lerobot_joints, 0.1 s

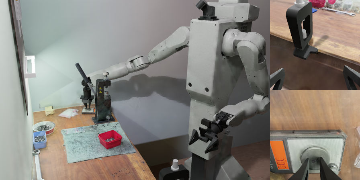R joints -7 -56 2 49 28 -7 72, 415 -793 38, 0 0 -100, 75 -66 0, 17. L joints -31 3 2 -125 5 27 0, 445 238 178, 92 -1 -38, -1 -100 2, 89. Torso joints -223. Base. Head -58 50. Camera 1435 879 886, -63 -70 -34, -74 67 0
{"right_j1.pos": -6.7, "right_j2.pos": -55.9, "right_j3.pos": 2.3, "right_j4.pos": 49.1, "right_j5.pos": 27.7, "right_j6.pos": -7.2, "right_j7.pos": 72.1, "right_grip.pos": 19, "left_j1.pos": -30.7, "left_j2.pos": 3.4, "left_j3.pos": 2.0, "left_j4.pos": -125.3, "left_j5.pos": 4.7, "left_j6.pos": 27.1, "left_j7.pos": 0.0, "left_grip.pos": 99, "t1.pos": -223.5, "forward.pos": 0.0, "left.pos": 0.0, "turn_left.pos": 0.0, "pan.pos": -58.1, "tilt.pos": 49.6}

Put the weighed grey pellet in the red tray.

{"right_j1.pos": -6.3, "right_j2.pos": -56.2, "right_j3.pos": 1.8, "right_j4.pos": 50.3, "right_j5.pos": 27.6, "right_j6.pos": -7.5, "right_j7.pos": 72.6, "right_grip.pos": 18, "left_j1.pos": -30.7, "left_j2.pos": 3.4, "left_j3.pos": 2.0, "left_j4.pos": -125.3, "left_j5.pos": 4.7, "left_j6.pos": 27.1, "left_j7.pos": 0.0, "left_grip.pos": 99, "t1.pos": -223.5, "forward.pos": 0.0, "left.pos": 0.0, "turn_left.pos": 0.0, "pan.pos": -58.1, "tilt.pos": 49.6}
